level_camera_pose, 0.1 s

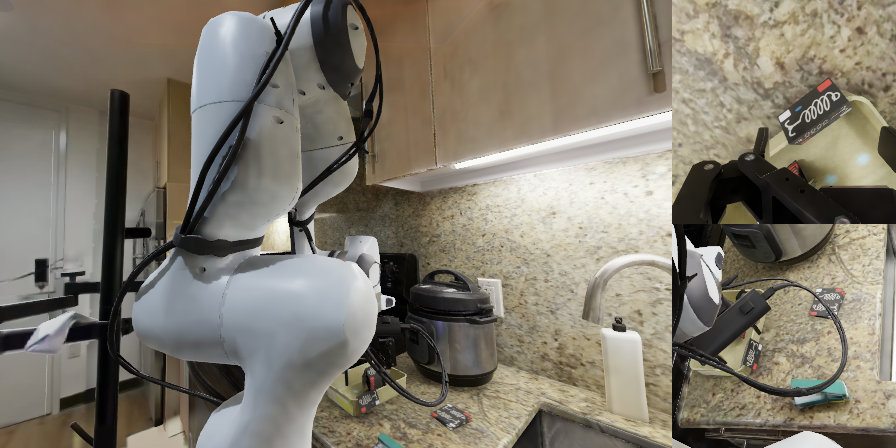R 56 338 654, 0 100 1, -100 0 8, 78. Camera 404, 0 -6 100, 100 4 0
R514584413500600501400500508078

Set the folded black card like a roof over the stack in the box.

R514583412500600500413500451079
